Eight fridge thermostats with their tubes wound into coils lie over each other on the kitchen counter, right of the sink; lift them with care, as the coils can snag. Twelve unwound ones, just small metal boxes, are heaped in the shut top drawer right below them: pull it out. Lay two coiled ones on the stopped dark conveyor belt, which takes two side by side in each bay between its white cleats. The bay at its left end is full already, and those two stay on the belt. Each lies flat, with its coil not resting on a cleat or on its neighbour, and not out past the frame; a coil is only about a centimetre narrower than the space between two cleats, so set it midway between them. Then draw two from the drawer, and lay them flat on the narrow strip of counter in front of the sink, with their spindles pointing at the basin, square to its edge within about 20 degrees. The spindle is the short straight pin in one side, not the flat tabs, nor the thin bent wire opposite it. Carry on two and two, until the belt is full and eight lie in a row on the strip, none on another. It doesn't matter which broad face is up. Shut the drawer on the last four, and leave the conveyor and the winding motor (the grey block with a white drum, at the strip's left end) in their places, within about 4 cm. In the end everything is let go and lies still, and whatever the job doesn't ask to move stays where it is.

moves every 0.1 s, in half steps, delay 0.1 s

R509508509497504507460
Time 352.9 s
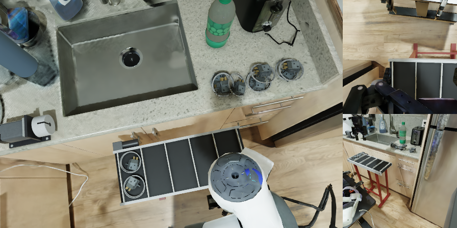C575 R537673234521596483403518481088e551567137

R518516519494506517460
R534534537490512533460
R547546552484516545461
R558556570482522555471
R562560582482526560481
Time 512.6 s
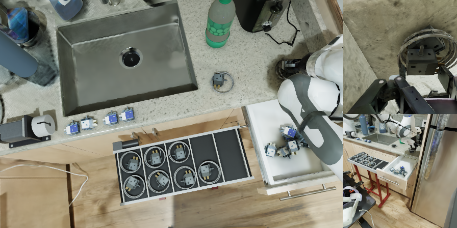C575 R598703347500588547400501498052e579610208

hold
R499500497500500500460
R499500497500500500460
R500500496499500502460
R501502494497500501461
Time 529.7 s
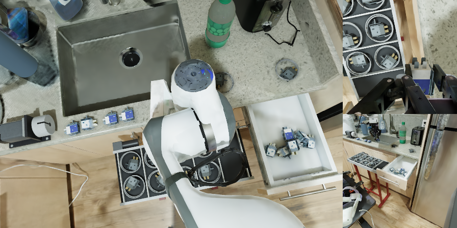C575 R499691297498600502497498600036e538585189

R337536556497476497490
R347538558497478497490
R356538558497480497490
R386544550497484497490
R411552541497488497490
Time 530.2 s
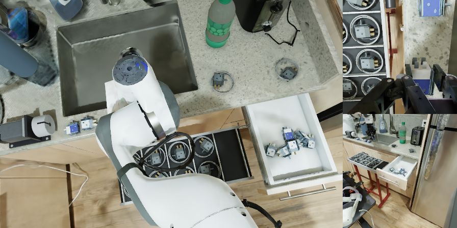C575 R473697303499600501484498599036e528597198

R444558532496494498490
R463558523
R477548516
R482538512
R484518511
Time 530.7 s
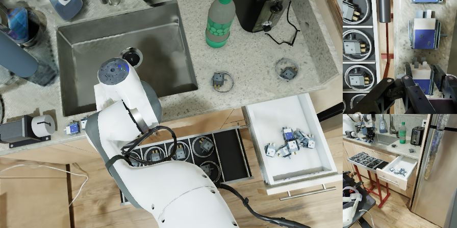C575 R463709306499600500480500598036e522609204

R486506511
R489498510
R491494511
R491496509
R492496507
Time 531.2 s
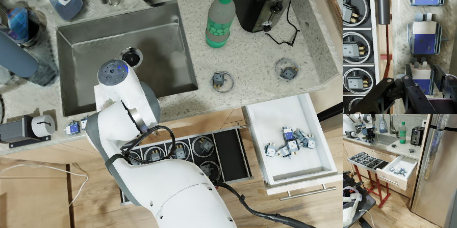C575 R462710306499600500480500598036e521611205

R493498506
R497500503
hold
hold
hold
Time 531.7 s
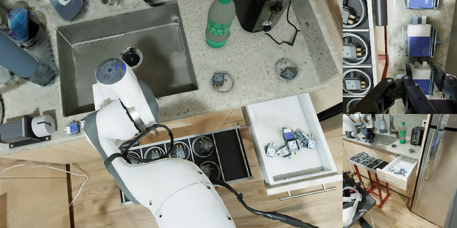C575 R461710307499600500480500598036e520612206

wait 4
R502504496
R502508495
R503510493
R503512493498500499490
R503510493
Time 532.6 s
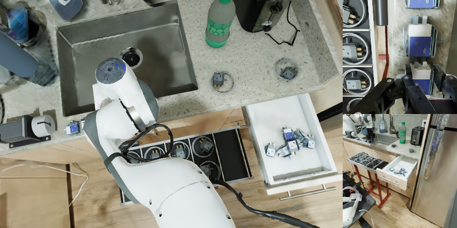C575 R461710307500600500480500598036e520613206

R502508495
R502504495500500500516
R502502496500500500516
R502502496500500500516
R502502496500500500510
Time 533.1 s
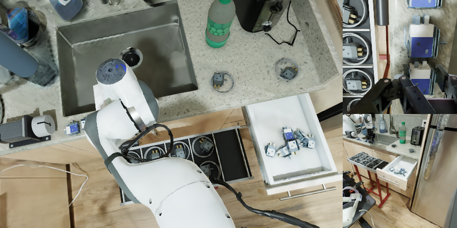C575 R462711307500600499480501598051e520613206

R502478496
R503456497
R522432490
R542412484
R587430467498498499514
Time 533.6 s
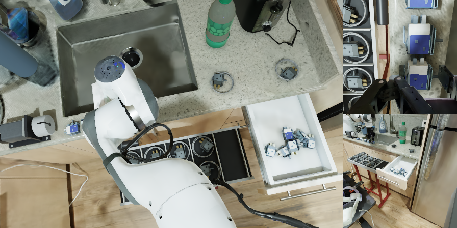C575 R462705307500600500480500598052e522609204

R630458449498498499514
R667486435498496499511
R684502427
R690508423
R689510420
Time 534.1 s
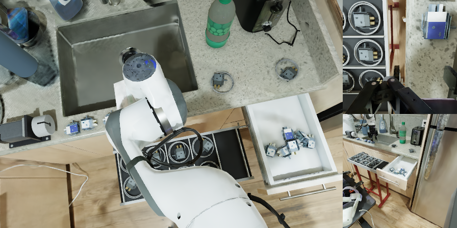C575 R484701303502600499481501598066e531596199

R685512425
R681516430502496505500
R676520434501496507500
R673524442501498507500
R669524446501498507500
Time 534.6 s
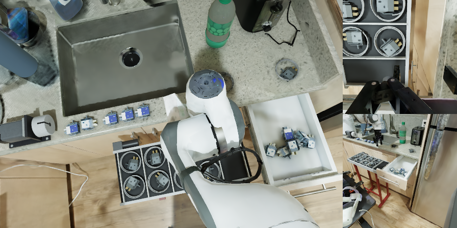C575 R523706293503600498480503598066e544585191

R667524450503498508500
R665524454503498508500
R665524455505498509500
R666524458505498509500
R665526460506498507500
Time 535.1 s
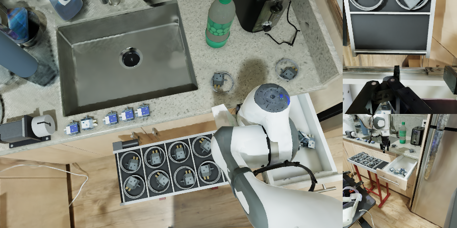C575 R557712287503600497480503598066e554582188

R664526462504498506500
R663526463504498506500
R657526467506498507500
R655530473506498507500
R632530478506498505500
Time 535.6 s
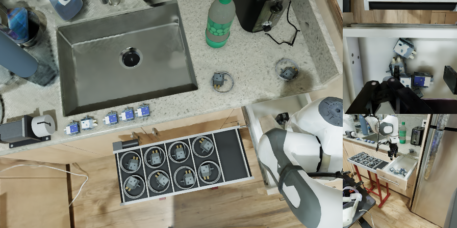C575 R586716281502600497480503598066e562582188

R614530485505498504500
R581524495505498504500
R557518504505498504500
R533512510505498502500
R519506511505498502500
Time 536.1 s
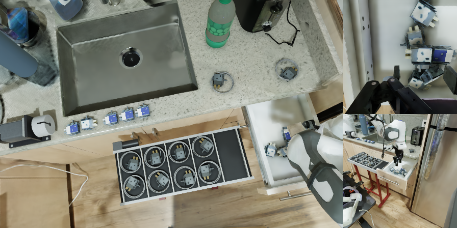C575 R605720276501600497479504598066e569585189

R510504511505498502500
R509502510505498502500
R509502509505498502500
R507504508505498504500
R508504506
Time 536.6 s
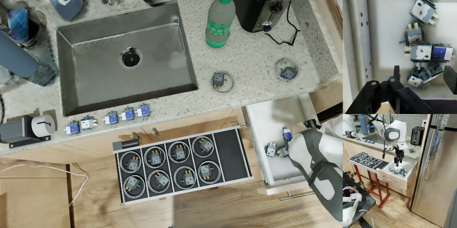C575 R605720277501600498478502598066e569585190

R507504503
R505502502
hold
hold
hold
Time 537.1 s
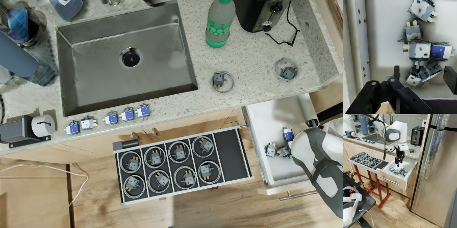C575 R606721278500600499478501598066e570586190

hold
R494502499500502500512
R490504498500502500512
R486518496500502500510
R482532496
R482552496
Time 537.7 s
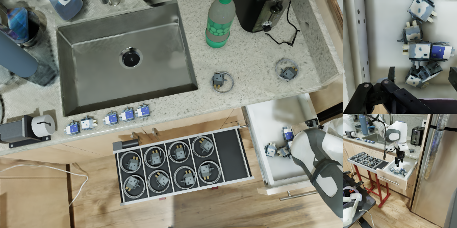C575 R606722278500600499478501598078e570587191

R483566494
R487574494
R489578495
R491568496
R492558499
